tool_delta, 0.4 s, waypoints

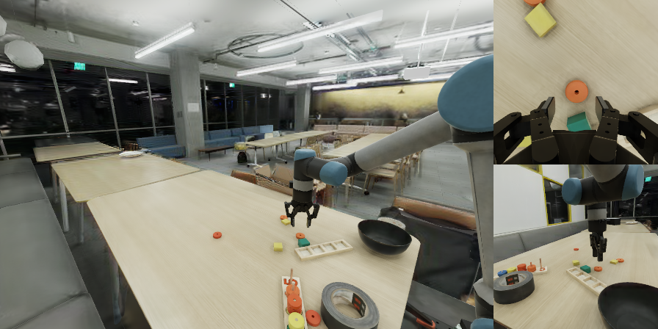R 214 442 724, 0 100 1, 99 0 -12, 50. Camera 511, 0 26 97, 100 1 0

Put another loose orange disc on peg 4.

R501502546500500500501
